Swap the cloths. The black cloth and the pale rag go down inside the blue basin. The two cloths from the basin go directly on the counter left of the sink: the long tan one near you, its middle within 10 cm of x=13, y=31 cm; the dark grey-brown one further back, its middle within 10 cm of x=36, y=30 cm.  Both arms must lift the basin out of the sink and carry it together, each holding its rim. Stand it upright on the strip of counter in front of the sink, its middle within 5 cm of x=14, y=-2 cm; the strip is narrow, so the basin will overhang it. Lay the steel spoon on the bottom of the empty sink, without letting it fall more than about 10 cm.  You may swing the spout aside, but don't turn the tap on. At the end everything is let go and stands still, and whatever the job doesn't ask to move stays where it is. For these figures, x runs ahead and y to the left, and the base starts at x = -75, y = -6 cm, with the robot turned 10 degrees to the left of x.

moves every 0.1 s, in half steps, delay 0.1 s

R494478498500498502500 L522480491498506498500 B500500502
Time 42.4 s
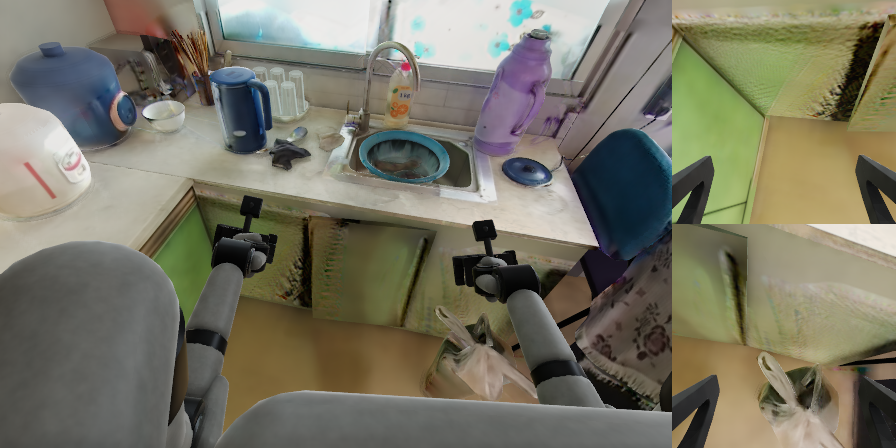C546 R595667376515570570598479499089e579608262 L453661387488566574597523496089e460608270

R494460492496496504500 L541462482496512494500
R484434491496492510490 L569436477496522490487
R483424485496490510490 L581432466491526488487
R481420485496490510488 L584426460491528488485
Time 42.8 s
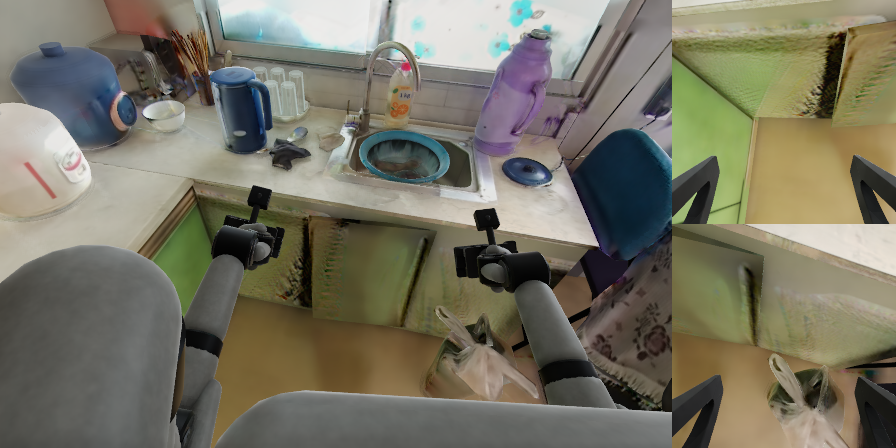C546 R590656375508571570599484504081e581608260 L462651384498569573597519486079e457608267

R487422483494490510493 L584424462491528488492
R485418485494490510489 L584424462491526488487
R485414487496490510493 L586424464491526488492
R484412491496490510490 L587414470493528488488
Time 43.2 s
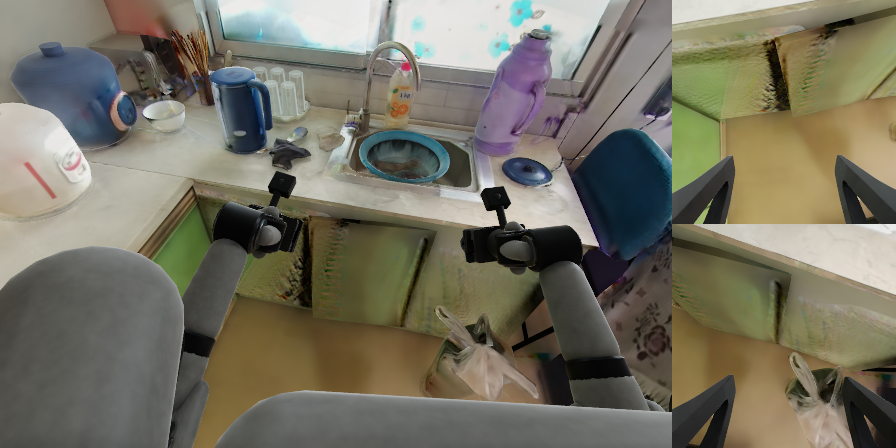C546 R585639372497573568599493512066e586607258 L479636375516574566594509467061e452606266

R484412491496490510493 L585410470496528490492
R486426493498492508493 L569426475496524492491
R492442494498494506500 L557444481496518492495
R498474496 L528472491498508496500
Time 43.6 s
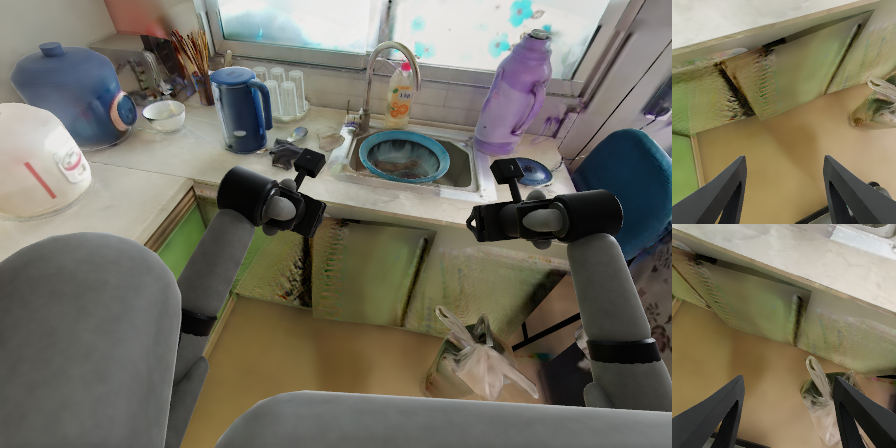C546 R580623370487574566598500519055e589604261 L494621370531575558587502451047e451603271

R506490500 L516486495500504496500
R506500500 L508496498
R506502498 L508496498
R506502498 L508496498
R506500498 L508496498
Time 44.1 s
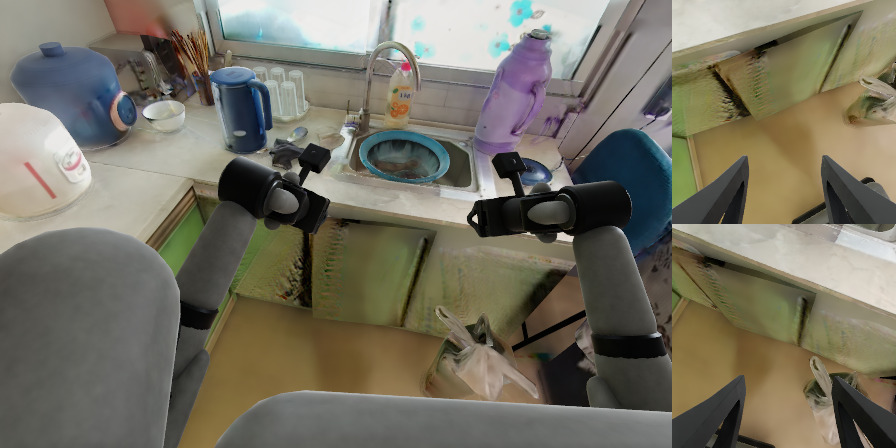C546 R580621370486574566598501520055e589603262 L496619369532575557586501450045e451602273

R506500500 L504496498
hold
hold
B505500499
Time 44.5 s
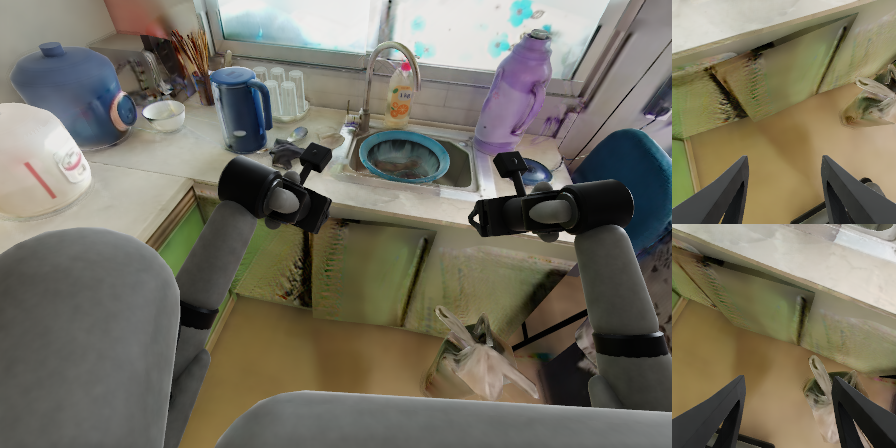C546 R580621370486574566598501520055e590603263 L497619369534575557586500449045e451603273

B510500497
B515500497
B518499496
B519499496
B519499496
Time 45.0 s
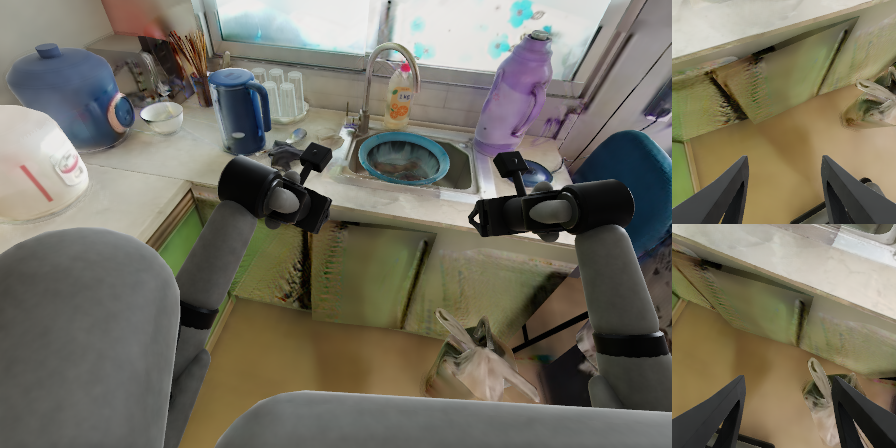C546 R580621373486574566598501520055e589604265 L496619371534575557586500449045e451603275

B519499496
B519498496
B520498496
B520498496
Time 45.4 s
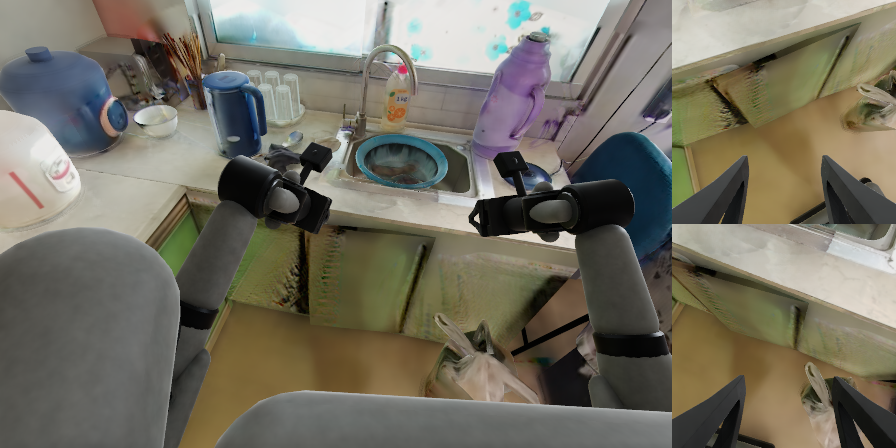C545 R579614372486574566598501520055e589597265 L496612371534575557586500449045e450596275

B520498496
B520498496
B519498496
B519498496
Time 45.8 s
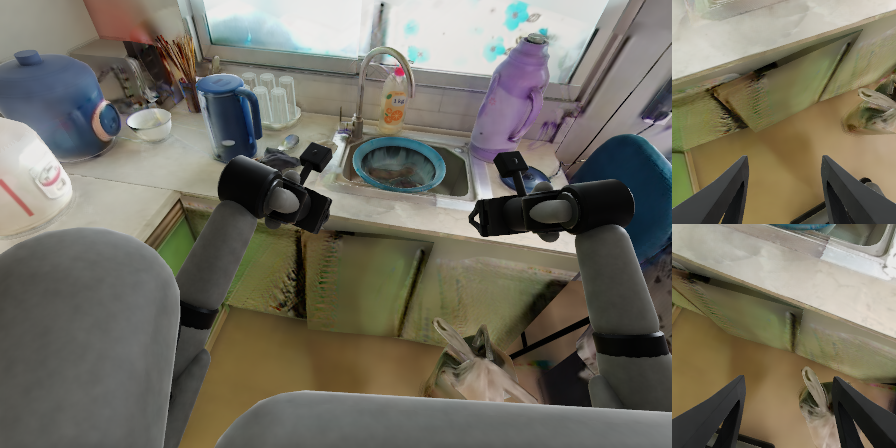C546 R578618370486574566598501519055e587601263 L494616369534575557586500448045e448600274

B519498496
B519498496
B519498496
B519499496
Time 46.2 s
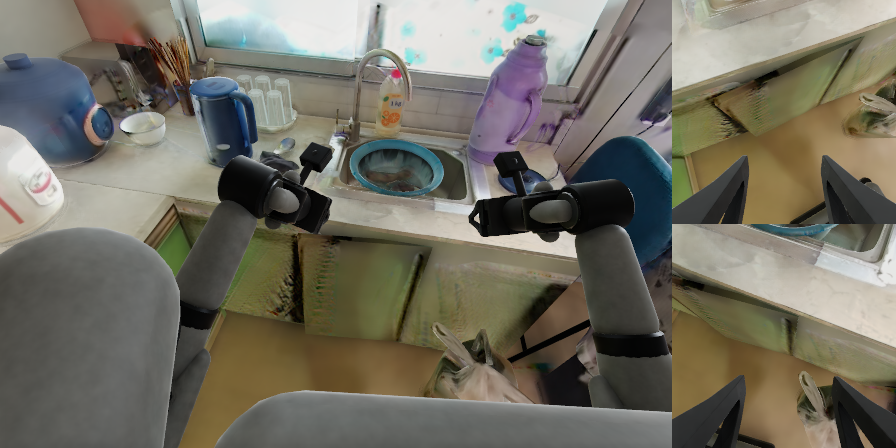C546 R578616369485574566598501521055e588599262 L494614367533575557586500450045e449598271

B520499496
B520499496
B520498496
B520498496
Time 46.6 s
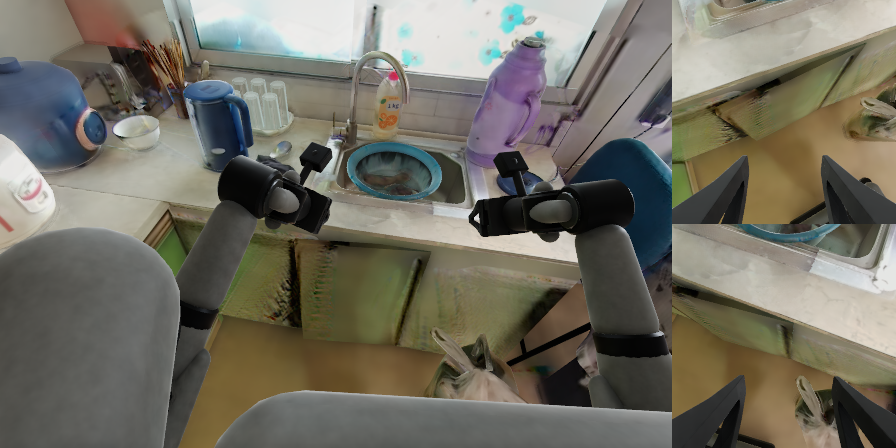C547 R579617369485574566598501521055e589600262 L496615367533575557586500449045e451599271

B519498496
B519498496
B519498496
B519498496
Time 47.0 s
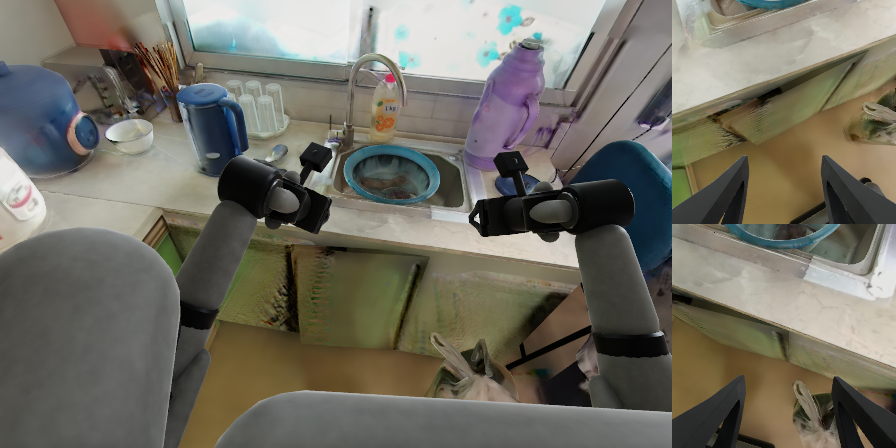C546 R580614370486574566598501520055e589597263 L496612369534575557586500449045e450596274

B520498496
B520498496
B520498496
B520498496
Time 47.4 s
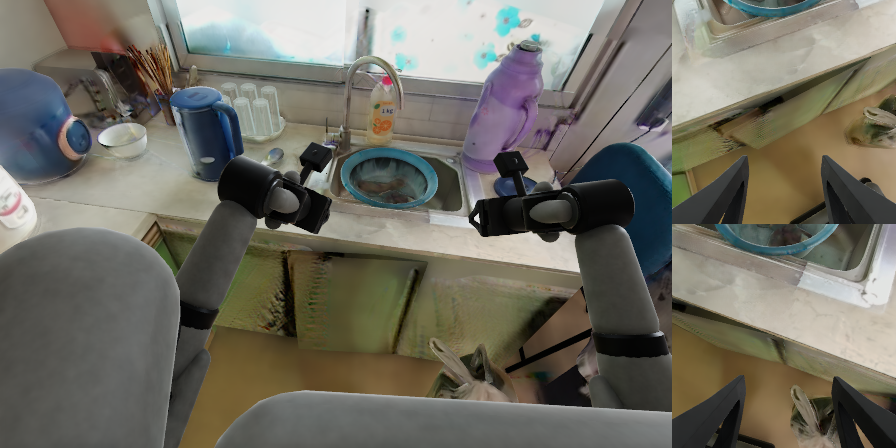C547 R579618368486574566598501520055e589601261 L496617366534575557586500449045e450600270

B519498496
B519498496
B519499496
B519499496
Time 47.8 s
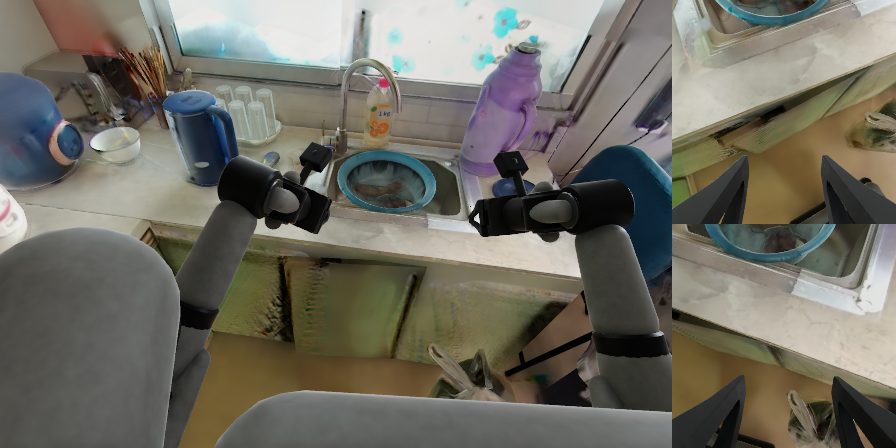C546 R579617370486574566598501520055e588600262 L495615368534575557586500449045e450599272

B520499496
B520498496
B520498496
B520498496
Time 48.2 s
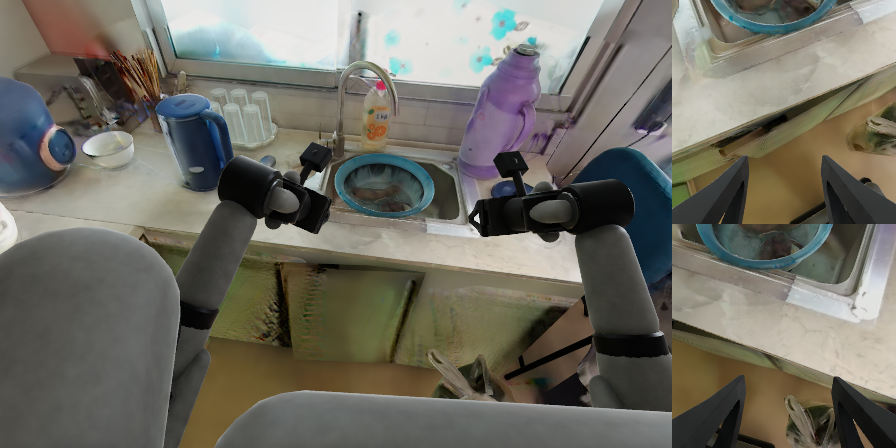C546 R575616370485574566598501520055e585599262 L492615368533575557586500449045e447599272

B519498496
B519498496
B519498496
B519498496
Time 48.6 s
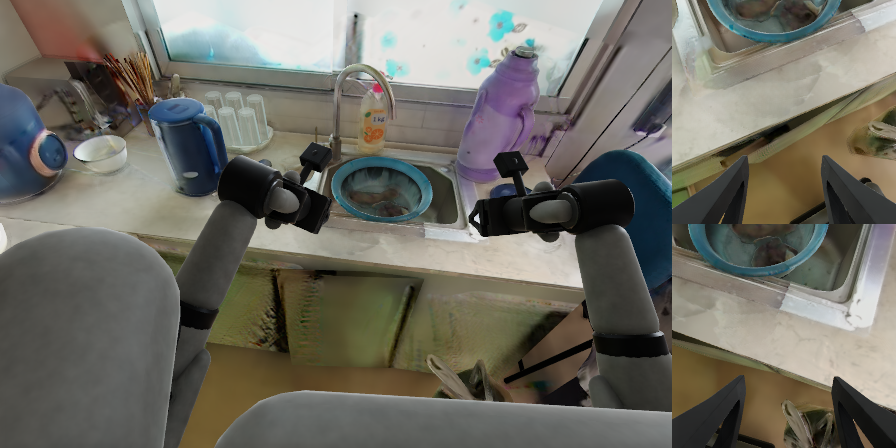C545 R574618377485574566598501521055e585601269 L491616374533575557586500450045e446600278

B520498496
B520498496
B520498496
B519499496
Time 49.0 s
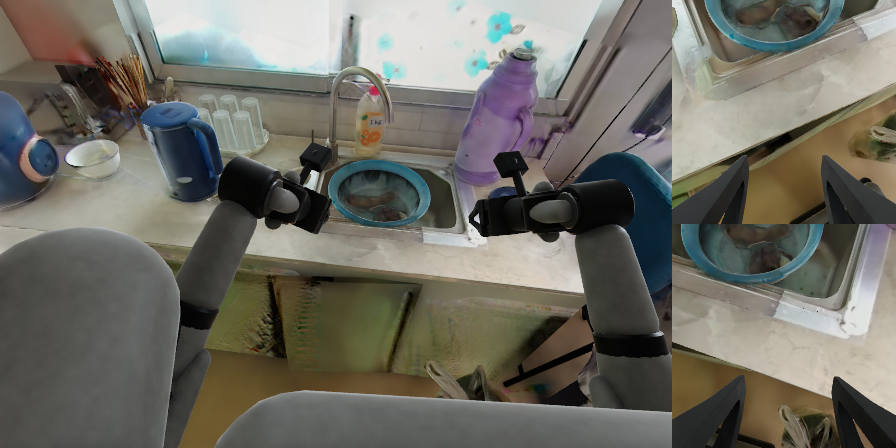C546 R582618371486574566598501519055e590601264 L498616370534575557586500448045e452600275

B519499496
B519499496
B519498496
B520498496
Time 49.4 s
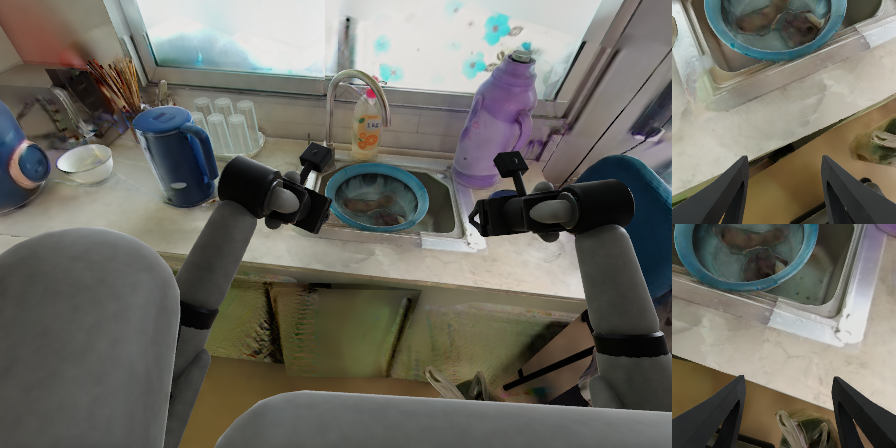C546 R578615366486574566598501519055e587598259 L494614365534575557586500448045e448597270

B520498496
B520498496
B520498496
B519498496
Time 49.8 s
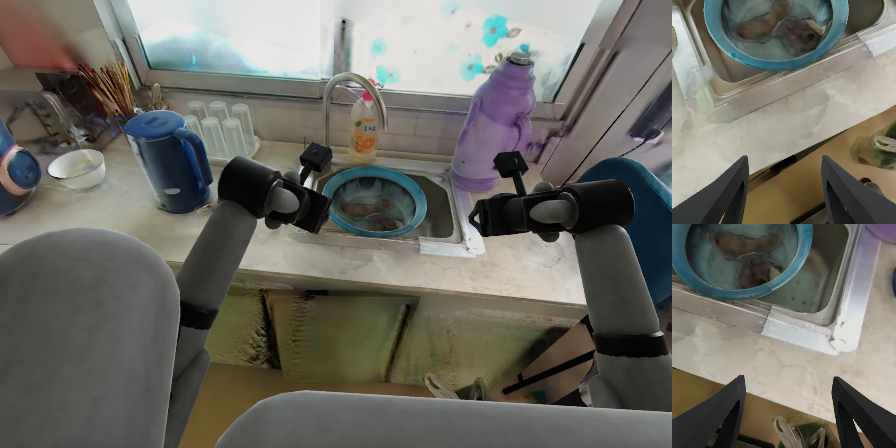C546 R578616368487574566598501519055e586599261 L494614368535575557585500448045e447598272

B519498496
B519498496
B519499496
B520499496
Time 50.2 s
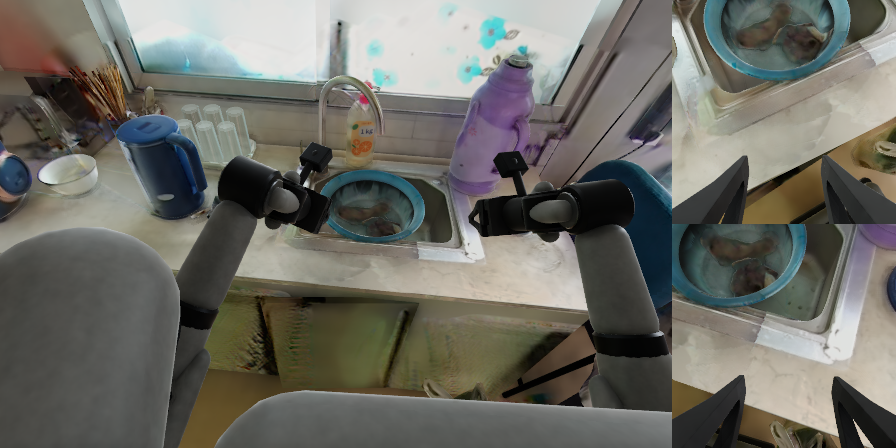C546 R578617371486574566598501520055e588599264 L495615370534575557586500449045e449599274

B520499496
B520498496
B519498496
B519498496
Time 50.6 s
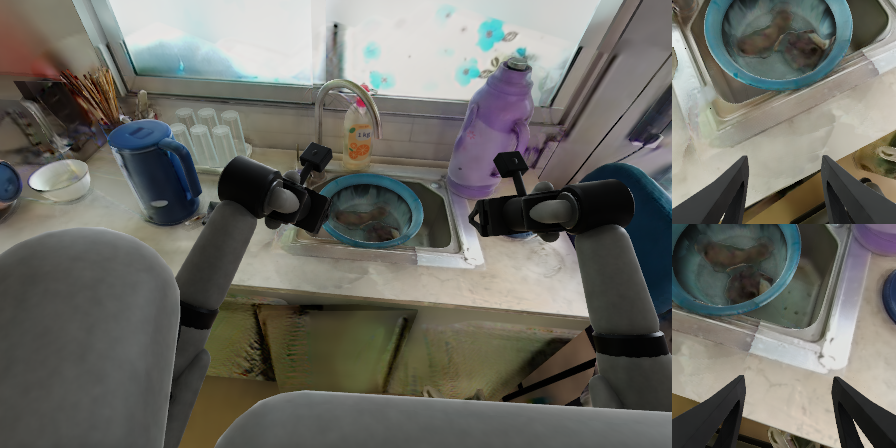C546 R578617370485574565598501522055e589600263 L494615367533575558587500450045e450599270

B519498496
B519498496
B520498496
B520498496
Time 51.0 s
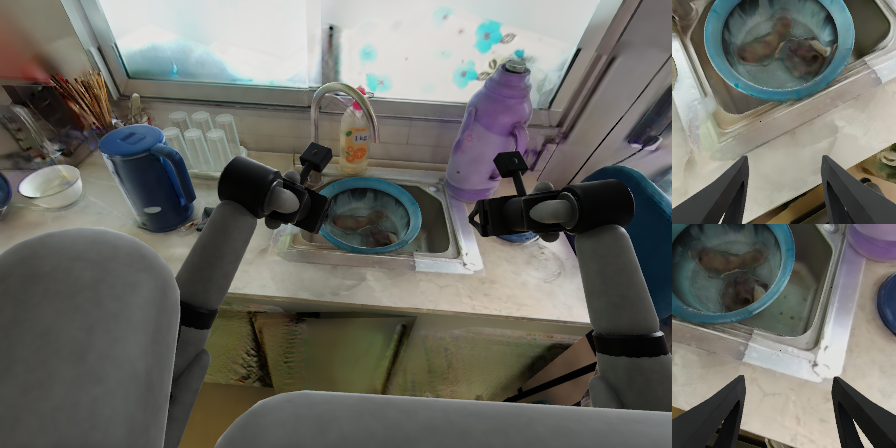C546 R579616372486574566598501520055e588599264 L495614371534575557586500449045e449598275

B520499496
B520499496
B519499496
B519498496
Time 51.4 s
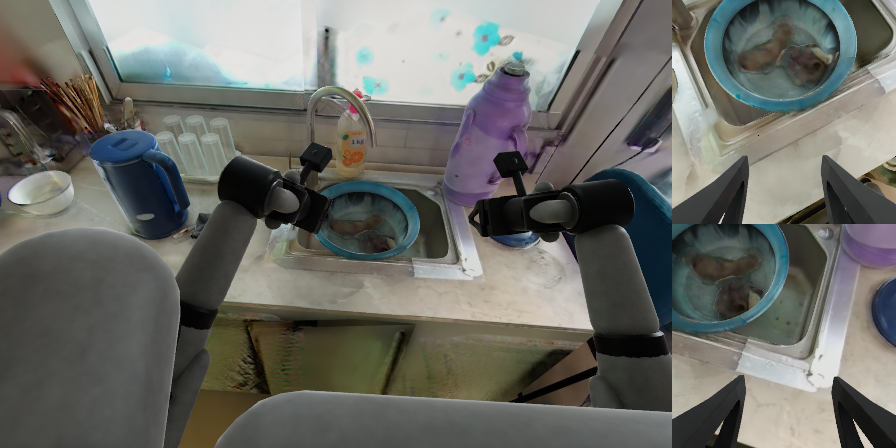C545 R578615370486574566598501519055e587598263 L494613369534575557586500448045e448597273

B519498496
B520498496
B520498496
B520498496
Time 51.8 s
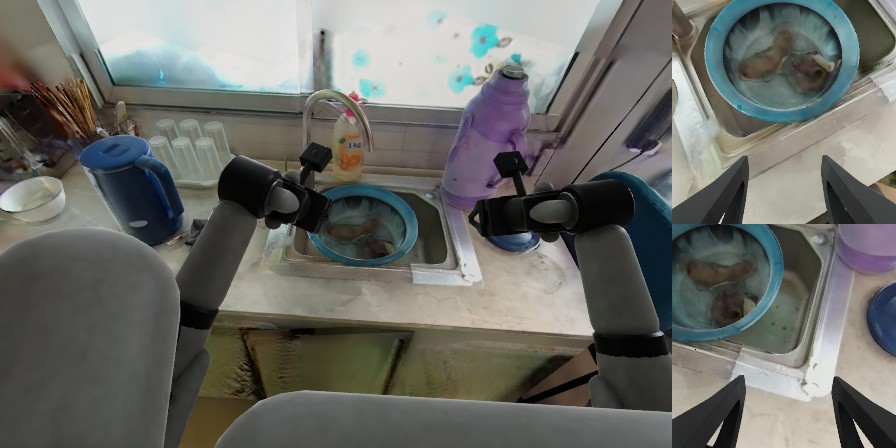C546 R582617368486574566598501519055e591600260 L498615367534575557586500448045e452599271

B520498496
B520498496
B520498496
B520498496
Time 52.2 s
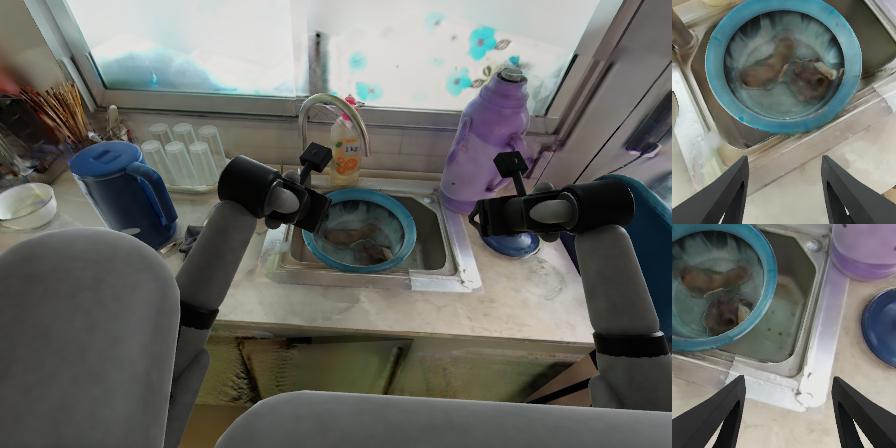C546 R575616371486574566598501520055e585599264 L492614370534575557586500449045e446598274

B519498496
B519498496
B519498496
B520498496
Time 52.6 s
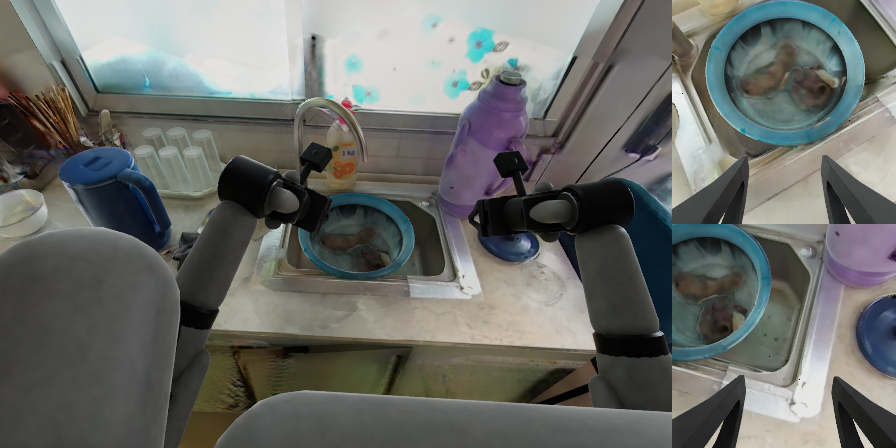C546 R581617373486574566598501520055e590600266 L498615372534575557586500449045e452599276

B520498496
B520499496
B520499496
B520499496
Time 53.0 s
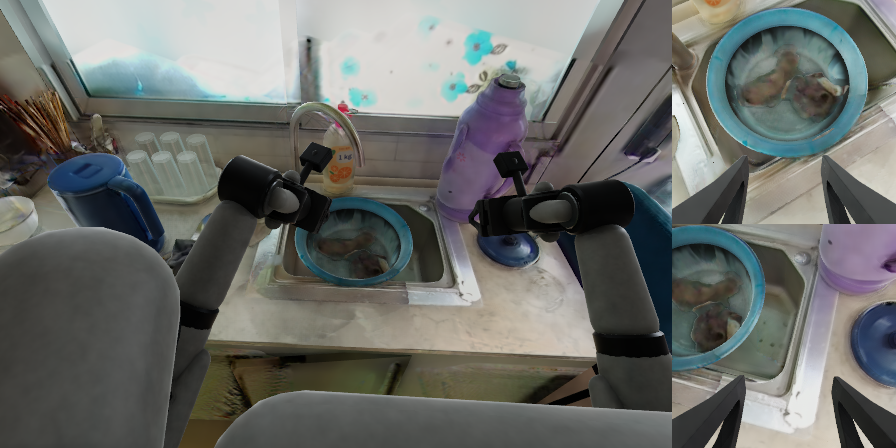C547 R574614366486574566598501520055e583597259 L490612365534575557586500449045e444596269

B520498496
B520498496
B519498496
B519498496
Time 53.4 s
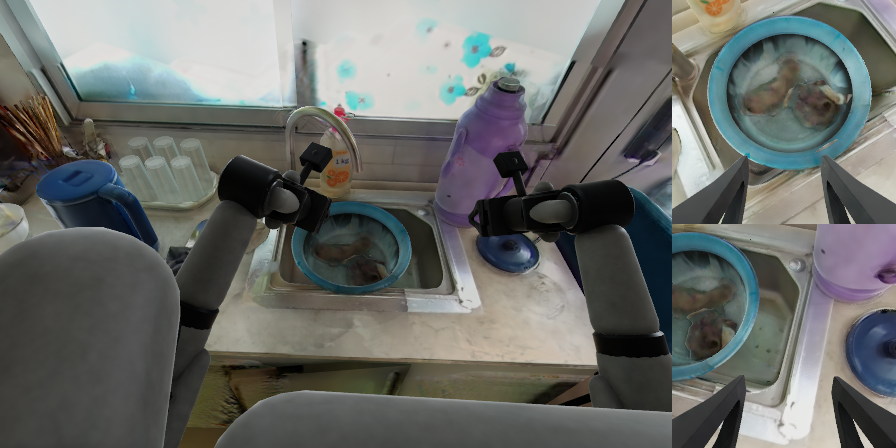C546 R578617371486574566598501520055e587600264 L494615370534575557586500449045e449599274

B519498496
B520498496
B520498496
B520498496
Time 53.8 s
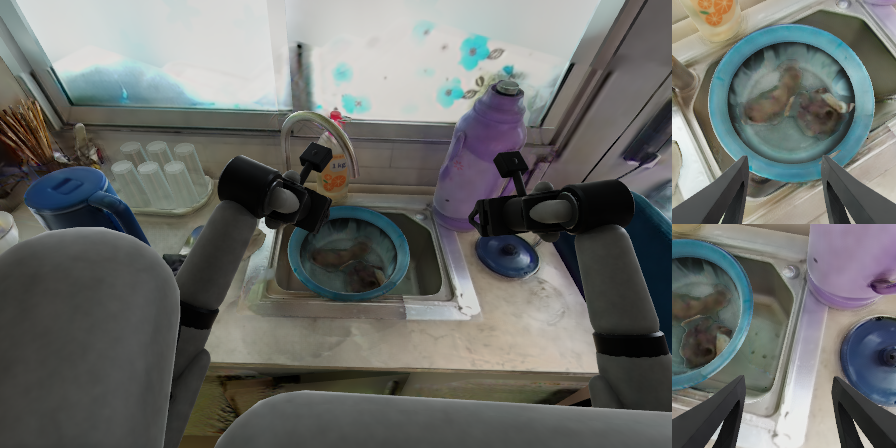C546 R577614370486574566598501519055e586597262 L493612369534575557586500448045e447596273

B520498496
B519498496
B519498496
B520498496
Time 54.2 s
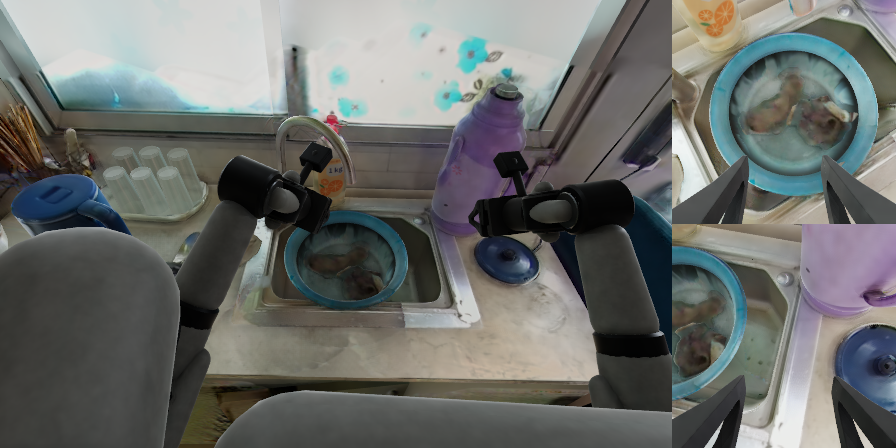C546 R579615370486574566598501520055e589597263 L496613369534575557586500449045e450597273

B515499497
B510499498
B505499499
hold
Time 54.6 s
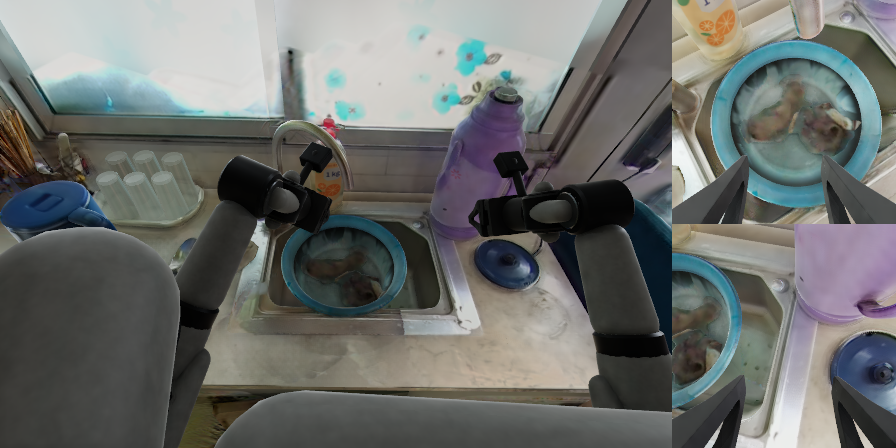C546 R579618369486574566598501520055e588601262 L495616368534575557586500449045e450600272

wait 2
R500514500e500516498 L500516500e498514500
R500528500e500530498 L500530500e498528500
R502542500e500540498 L498542502e500538498
R502544500e500544498 L498542502e500542500
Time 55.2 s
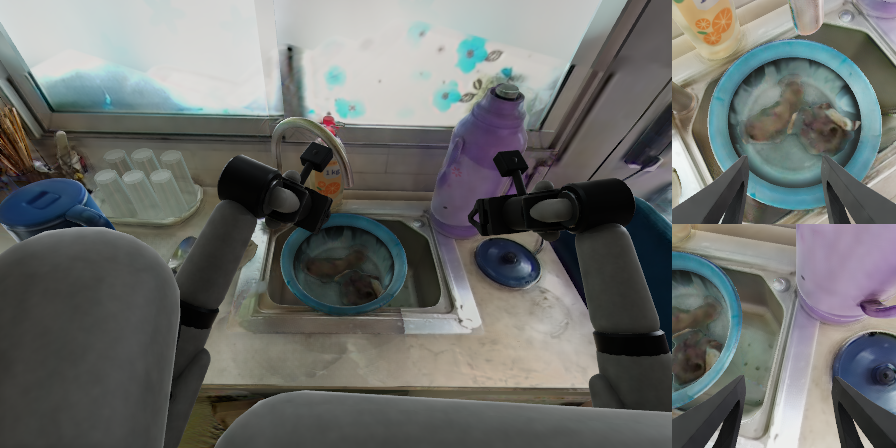C546 R574619366485574566598501520055e584602259 L491617365534575557586500449045e445602269

R502546500e500548498 L500546500e498546502
R502546500e500548498 L500546500e498546500
R502546500e500546498 L498546500e500546500
R502546498e500546498 L498548502e500544498
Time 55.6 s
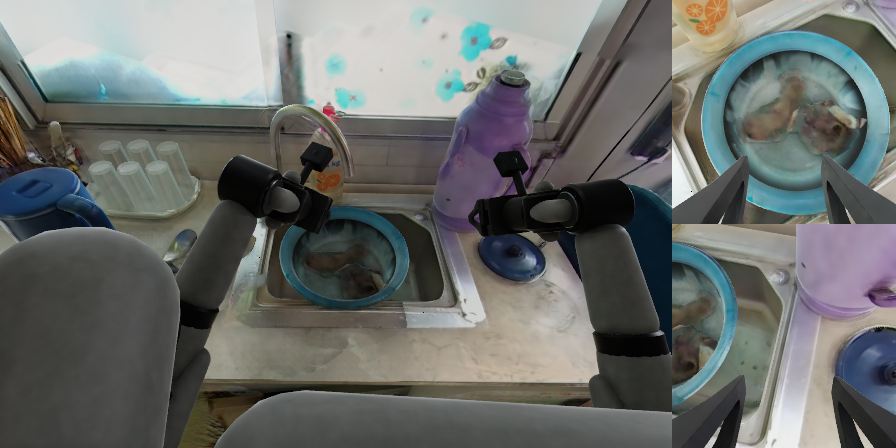C546 R582616368485574566598501521055e592599260 L499614366534575557586500449045e453598270

R502546498e500546498 L498546500e500544500
R502546500e500544498 L498546500e498544500
R502546500e500544498 L498548500e498544500
R500544500e500544498 L498546502e500544500
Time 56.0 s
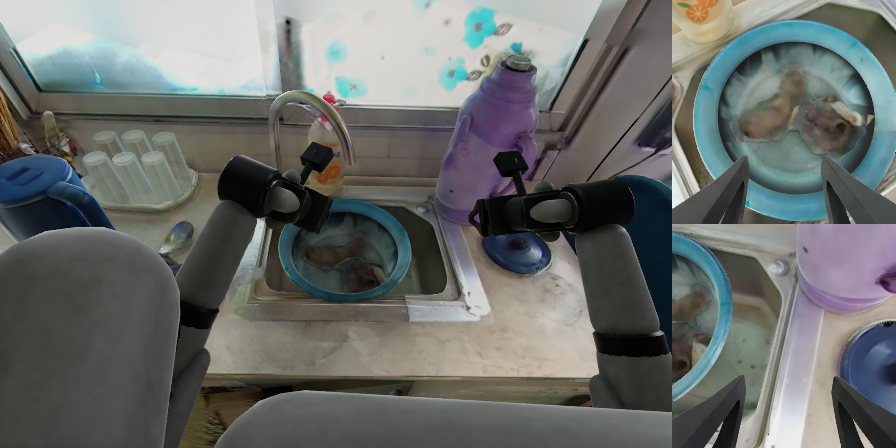C546 R576618368486574566598501519055e585601261 L493616367535575557585500448045e446600272

R502544500e500546498 L498546502e500544500
R502546500e500546498 L498546500e500544500
R502546500e500546498 L498546500e500544498
R502546500e500546498 L498548500e500544500
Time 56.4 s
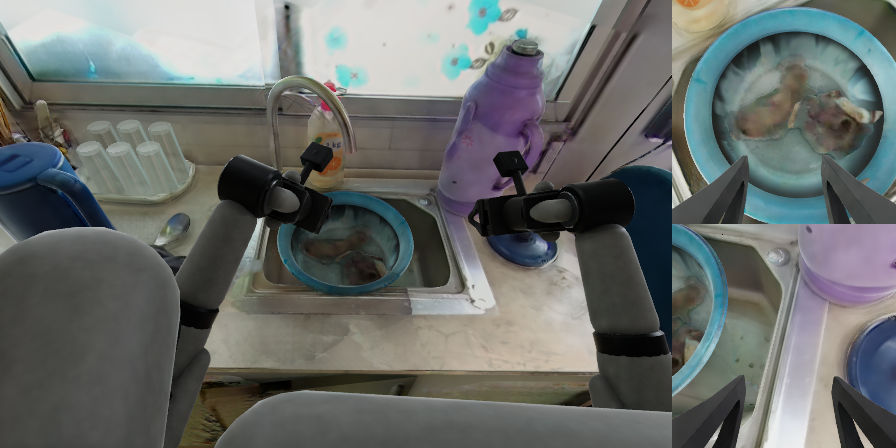C546 R577615367485574566598501520055e586598260 L494613366535575557586500448045e447597270

R502544500e500546498 L498546502e498544500
R502544500e500546498 L498546502e498544500
R502534500e500534498 L498534500e500532500
R502522500e500522498 L498524500e500522498
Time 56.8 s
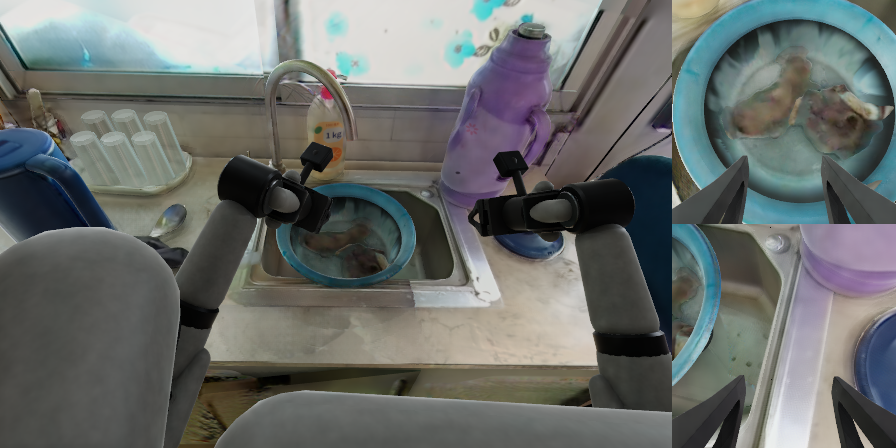C547 R575622365486574566598501519055e583604258 L492620365535575556585500447045e445603270

R502512500e500512498 L500514500e500512500
R504510500e502512498 L498510500e498510502
R504512500e502512498 L498510500e498512502
R502512500e502514500 L500512500e498514502
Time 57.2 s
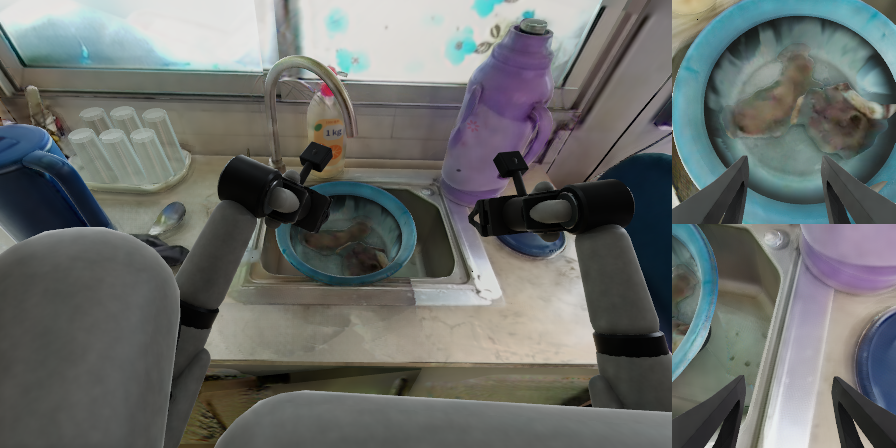C546 R575616370486574566598501519055e583599263 L491614370534575557585500448045e445598274

R504512498e502516500 L500512502e498514502
R502514498e500516498 L500514502e498514502
R502510500e500510500 L498512500e498510500
R502510500e502510500 L498512500e498510500
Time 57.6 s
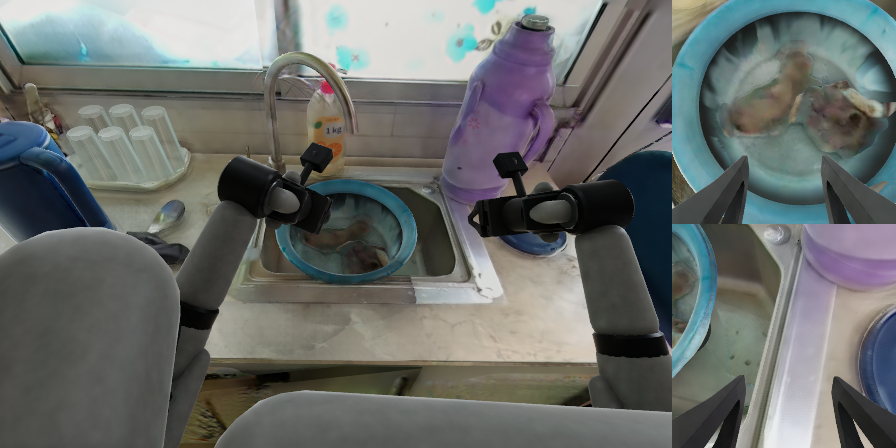C546 R575616370486574566598502519055e583598262 L492614369535575556585500448045e445598274

R504508500e502512500 L498510502e498510502
R504508502e502514500 L498510502e498512502
R502510500e502514500 L500512502e498514502
R502512500e502514500 L500514502e498514502
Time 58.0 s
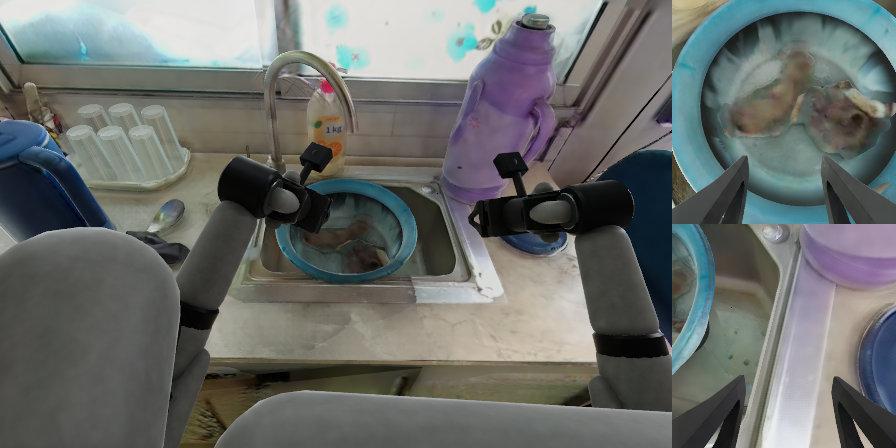C546 R575616370486574566598501519055e583599262 L492614369535575557585500448045e445598274

R502510500e500510500 L498512500e498510500
R502506500e500508500 L498510500e498508500
R502504500e500508500 L498506500e498506502
R504504500e502508500 L498506502e498506502
R504504500e502508500 L498506502e498506502
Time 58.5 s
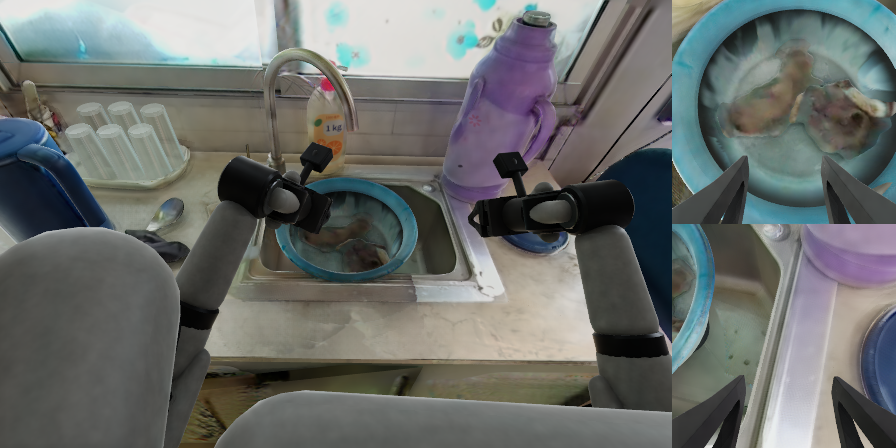C546 R578618369485574565598501520055e587600262 L495615368534575557586500448045e449600272

R502504500e502508500 L498506502e498506502
R502506500 L498506502
R502504500 L498504500
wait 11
L505528514498498502500
L507552528494494502500
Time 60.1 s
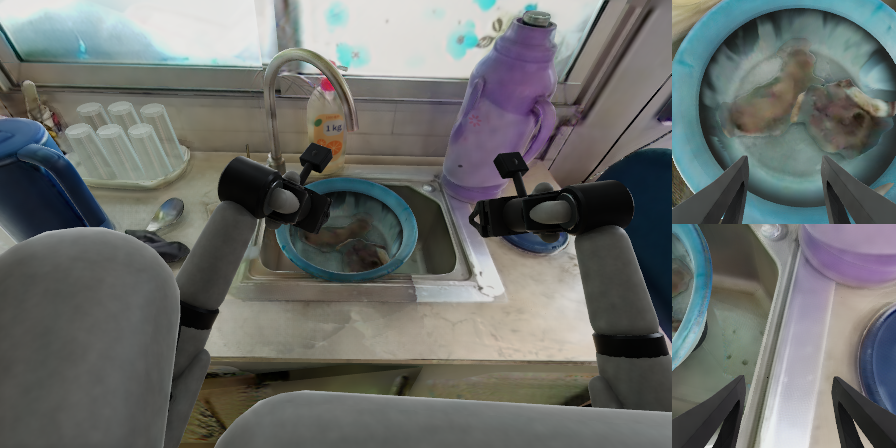C546 R579618369486574566598501520055e587600262 L495617369534575557586500449045e450600273

L516582541484488505500
L521586555482482509500
L529580555479480511494
L530574551475480511494
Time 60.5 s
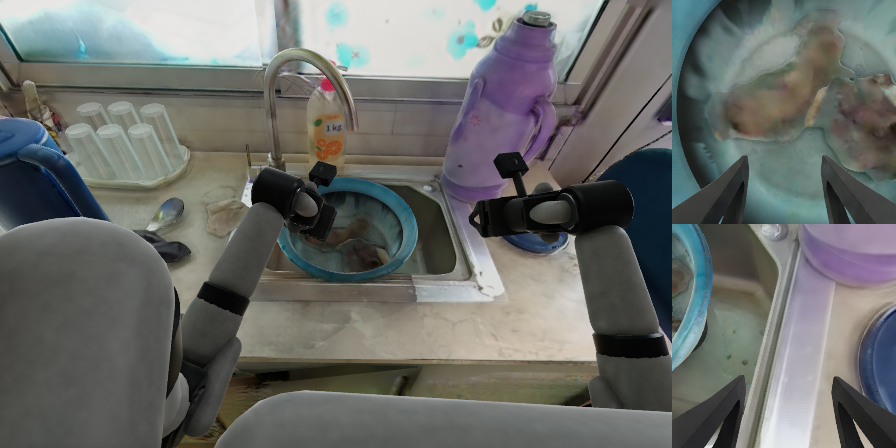C546 R579618369486574566598501520055e587600262 L496634377524583550591500458044e458599279

L528552543478484509500
L526534533484488507500
L509512522494492502500
L504500510
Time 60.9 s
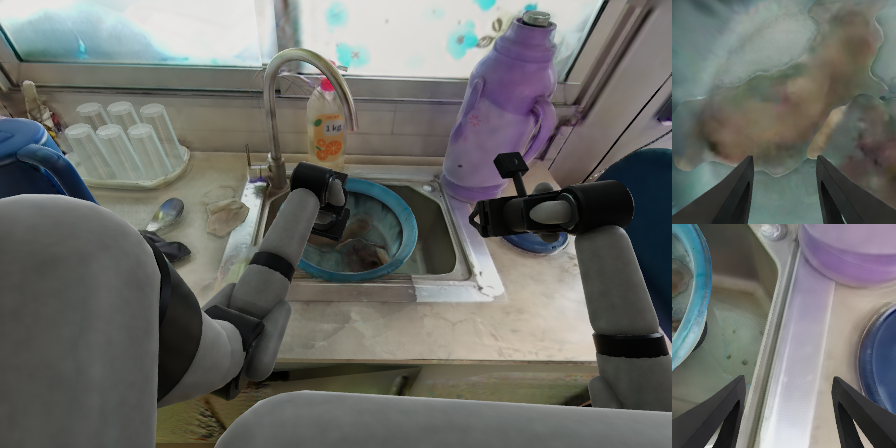C546 R579618369486574566598501520055e587600262 L501646383514591540594500467039e472594290

L498498504
L496498504
L496498504
L496498504
L498500502
hold
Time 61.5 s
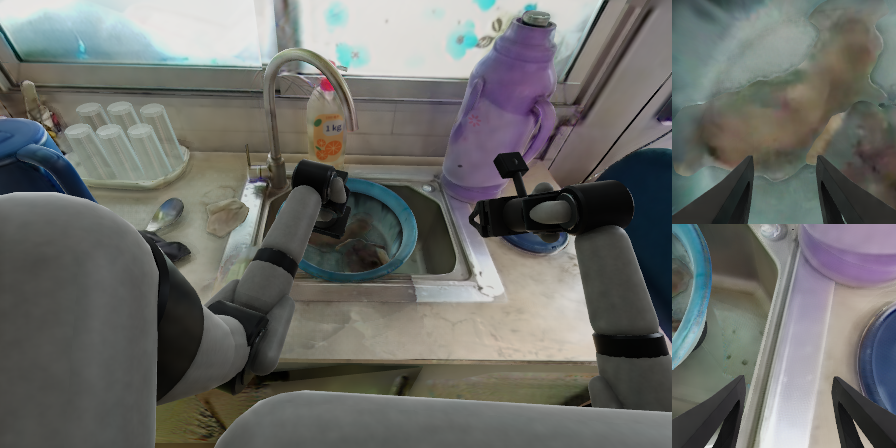C546 R579618369486574566598501520055e587600262 L501645384513591540595500468039e473593291

hold
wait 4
L504520510506500500500
L507538522512500497500
L509558518510500496500
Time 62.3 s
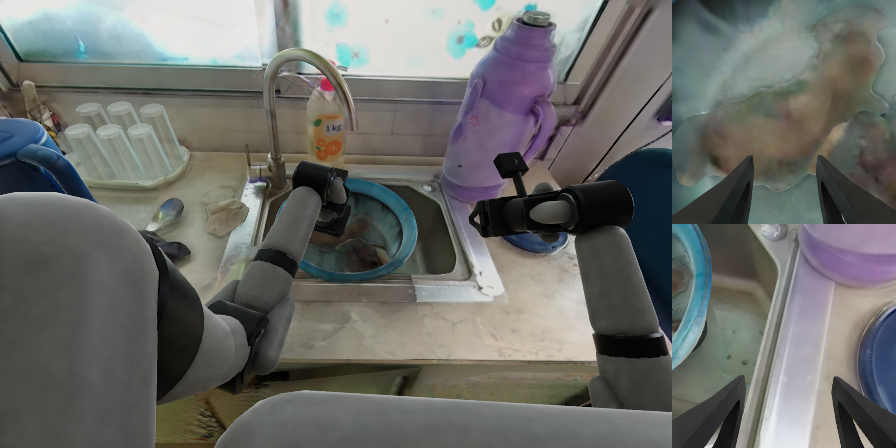C546 R579618369486574566598501520055e587600262 L501646387514589544595501468039e473593291

L509564512506500496500
L508556502
L506540498
L506520498498502500461
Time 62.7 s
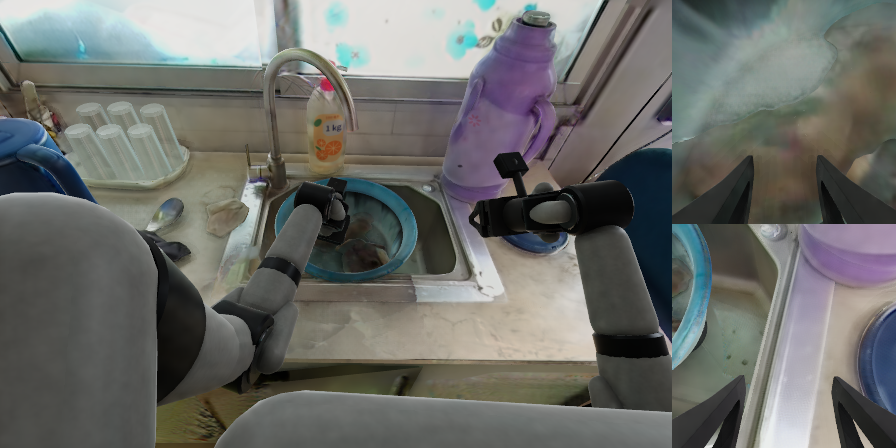C546 R579618369486574566598501520055e587600262 L502655391515586549595501469039e474593291

L504518492496502500461
L503518488496502498477
L504516490496502498492
L504516490496502498492
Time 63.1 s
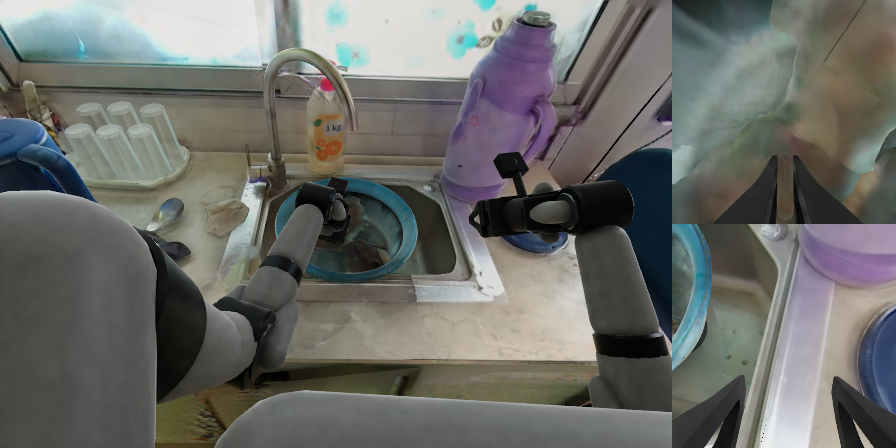C546 R579618369486574566598501520055e587600262 L502655391515586549595501469009e475593292

L504514490496502500492
L502514490
L500512492
L502512494
L502512494
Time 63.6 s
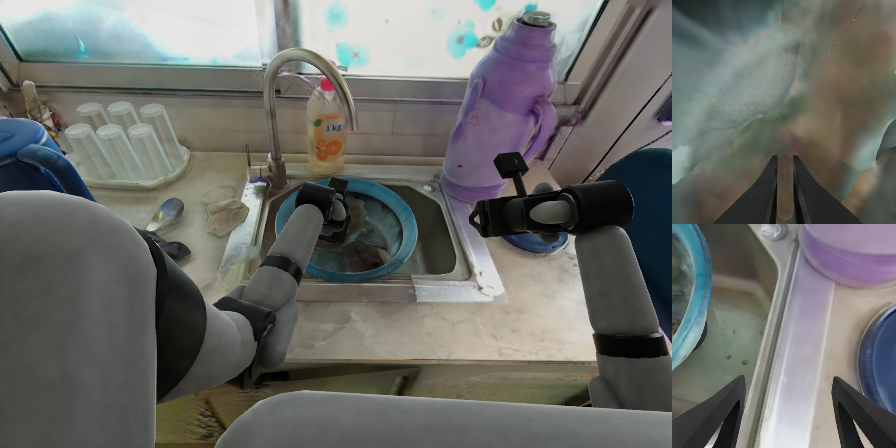C546 R579618369486574566598501520055e587600262 L502655391515586549595501468009e475592292

L500510494
L500510494
L500510494
L500510494
L500510494
L500510494
L500510494
L500510494
L500510494
L500492490
L497476486
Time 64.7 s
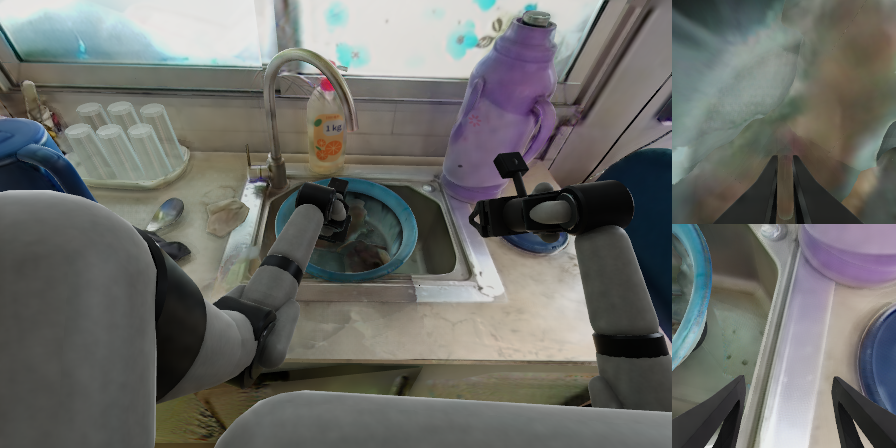C546 R579618369486574566598501520055e587600262 L502655391515586548595501468009e475593292

L495452486
L494432490
L482404509514510497492
L467392520520518497492
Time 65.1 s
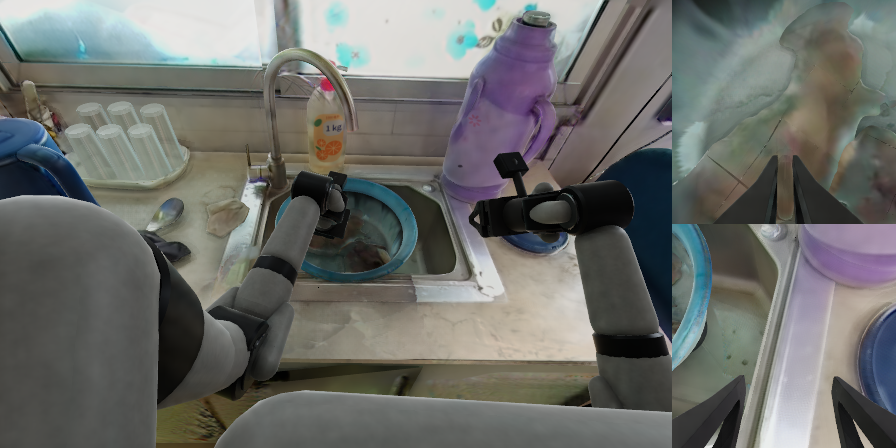C546 R579618369486574566598501520055e587600262 L502646388517587547594499467009e471594289

L447390517520522497492
L445384513522522497492
L444380495522520495492
L443390475520520491492
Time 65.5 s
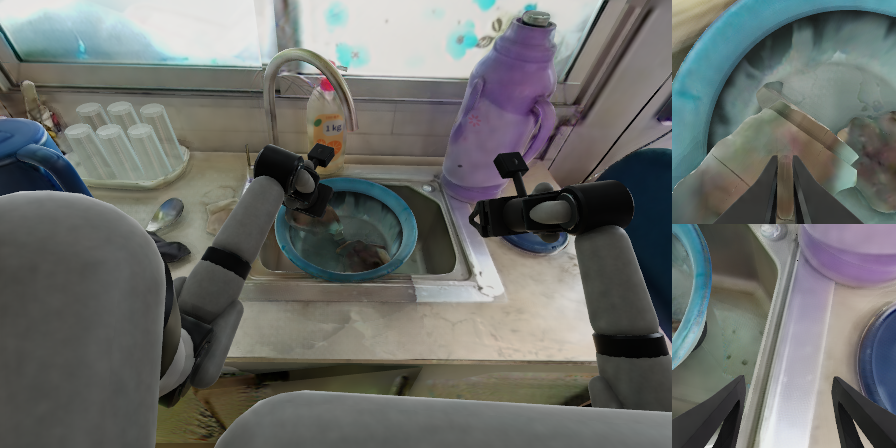C546 R579618369486574566598501520055e587600262 L494627388529580553588499453009e455592286

L439410449516514489492
L444440423507512488492
L455464404501510488492e432510421
L453474400500506490492
